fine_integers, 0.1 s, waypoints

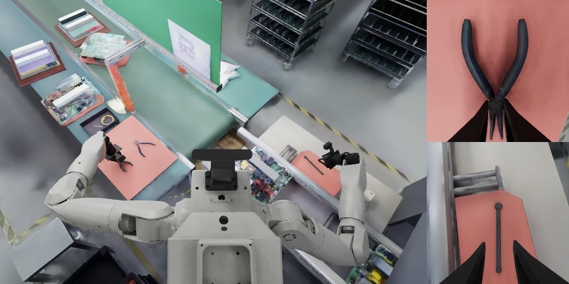R 452 -621 191, 47 34 -82, 59 -81 0, 34. L 478 592 111, -12 -14 -98, -81 59 1, 19. Camera -178 37 1458, 50 -2 -86, 0 -100 2
45181,-62115,19068,-26904,-8727,-8518,3421,47802,59192,11070,13433,-26456,1064,1878

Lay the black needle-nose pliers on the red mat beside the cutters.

45179,-62116,19059,-27054,-8630,-8536,3512,48304,59745,10612,13723,-26472,1281,0
